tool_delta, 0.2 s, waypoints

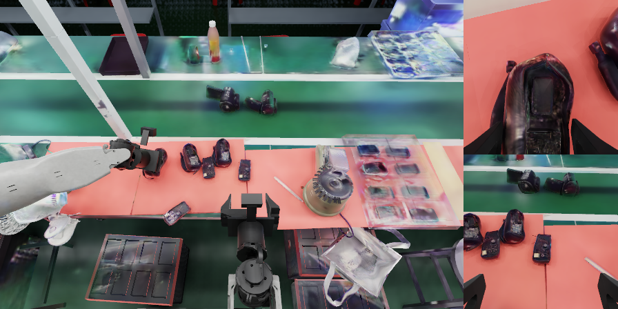R 41 561 219, 1 36 93, 100 -1 -1, 89. L -276 701 412, 9 90 42, 98 -1 -20, 55. Camera 766, 0 85 53, 100 0 0

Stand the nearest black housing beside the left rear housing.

R500500500 L529511528501500496484
